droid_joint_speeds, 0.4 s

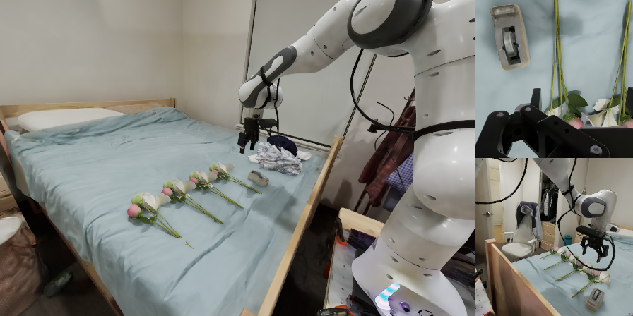R joints -20 25 -3 -107 6 129 -24, 585 -228 208, -1 7 -100, 3 100 7, 88. Camera 192 477 537, 48 -77 -42, -82 -57 10

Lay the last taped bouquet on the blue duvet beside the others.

[0.00, 0.00, 0.00, 0.00, 0.00, 0.00, 0.00, 0.00]
